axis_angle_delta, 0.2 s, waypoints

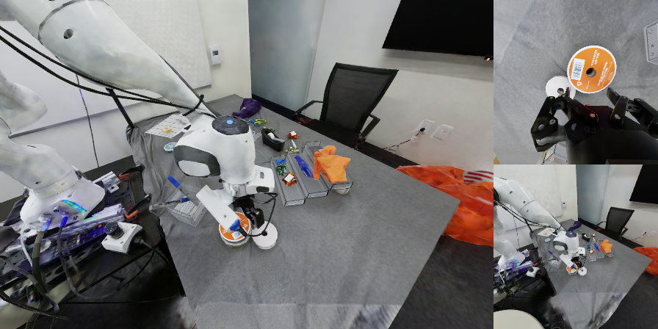R 448 -407 44, 2 -2 -100, -9 100 -2, 88. Camera 314 -653 535, 39 62 -67, 82 -58 -6

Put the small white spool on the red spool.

position: 0.3 -0.2 3.9; rotation: 0.42 0.55 -0.72 2.0
